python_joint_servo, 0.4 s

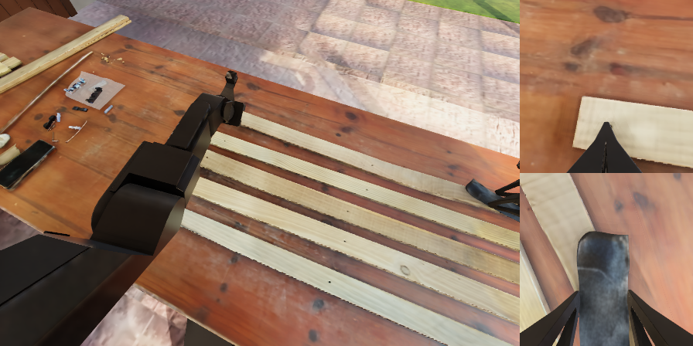R joints -20 58 15 -41 -8 70 5, 456 -575 33, 32 33 -89, 69 -72 -2, 46. L joints 39 0 -16 43 9 -7 -40, 747 104 23, 61 -20 -77, -31 -95 0, 0. Torso joints 50. Base. Camera 220 24 562, 50 0 -87, 0 -100 0
right.servo_j([-0.348, 1.017, 0.267, -0.710, -0.148, 1.229, 0.085])
right.gripper.move(0.046)
left.servo_j([0.672, -0.008, -0.278, 0.751, 0.157, -0.131, -0.706])
left.gripper.move(0.000)
torso.move(0.050)
base.move(0.000, 0.000, 0.000)

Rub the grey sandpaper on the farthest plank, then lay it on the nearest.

right.servo_j([-0.258, 0.943, 0.159, -0.885, -0.404, 1.161, 0.438])
right.gripper.move(0.040)
left.servo_j([0.664, -0.008, -0.278, 0.740, 0.157, -0.130, -0.707])
